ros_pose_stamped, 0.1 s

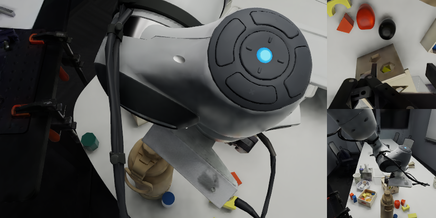R 542 -198 209, 12 27 -96, -71 70 11, 76. Camera 432 -387 663, 4 45 -89, 100 -7 1
pose: {position: {x: 0.5422, y: -0.1977, z: 0.2093}, orientation: {x: -0.376, y: 0.915, z: 0.103, w: 0.106}}
gripper: {position: 0.0757}

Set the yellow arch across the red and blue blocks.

pose: {position: {x: 0.5812, y: -0.2787, z: 0.1604}, orientation: {x: -0.432, y: 0.866, z: 0.147, w: 0.206}}
gripper: {position: 0.0770}
